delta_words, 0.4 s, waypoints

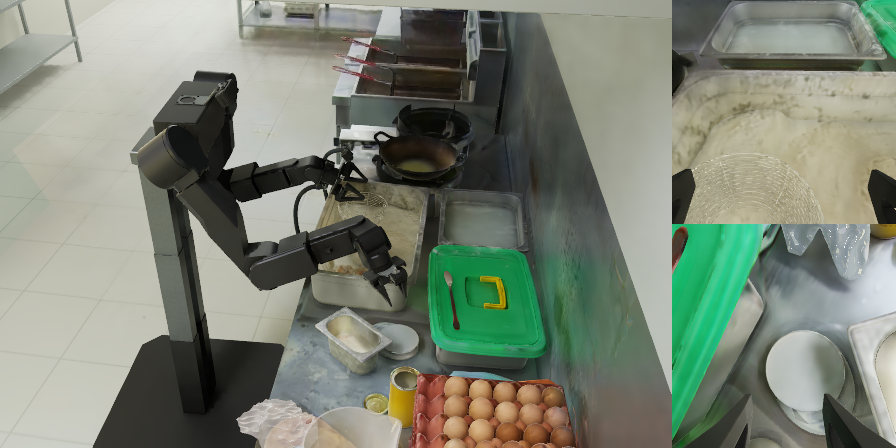R 152 1096 1270, 40 88 -24, -87 28 -41, 40. L 84 1082 1778, 92 37 -12, -13 2 -99, 99. Camera 1284, 0 56 83, 100 0 0

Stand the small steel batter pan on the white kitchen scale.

R left 70 down 18 away 9 tipnear 16 ccw 13 tipleft 12 open 12
